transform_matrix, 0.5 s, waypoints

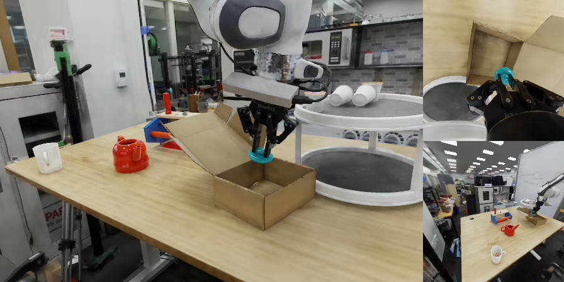R 557 -199 111, 7 22 -97, 5 97 22, 26. Camera 4 -434 326, 79 53 -30, 53 -84 -8
matrix: -0.996 0.051 0.075 0.557 0.067 0.974 0.216 -0.199 -0.062 0.220 -0.974 0.111; gripper: 0.026

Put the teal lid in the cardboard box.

matrix: -0.997 0.041 0.064 0.560 0.054 0.974 0.220 -0.199 -0.053 0.223 -0.973 0.038; gripper: 0.000
